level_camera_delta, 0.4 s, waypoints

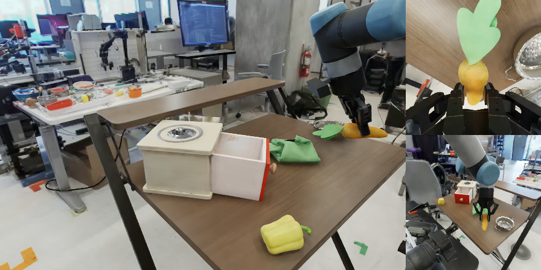R 394 250 609, 41 91 -5, 10 0 99, 25. Camera 322, -1 39 92, 100 4 0

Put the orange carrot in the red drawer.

R434441476493435505475
